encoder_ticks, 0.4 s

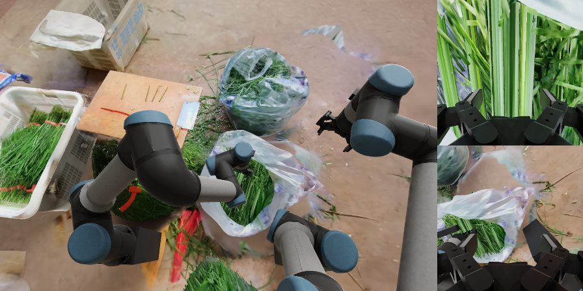R joints -204 -116 116 -89 -91 17, 328 -386 704, -2 -1 -100, -65 -76 2, 85. L joints -247 -43 106 -152 -90 -48, 354 -106 263, 0 1 -100, -34 -94 -1, 79. Camera -1 -30 1369, 42 2 -91, 3 -100 -1
-268,727,3364,1038,1015,2241,85,-763,1556,3249,320,1025,1507,79

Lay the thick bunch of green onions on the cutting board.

-268,727,3364,1038,1015,2241,85,-764,1580,3244,301,1025,1506,49
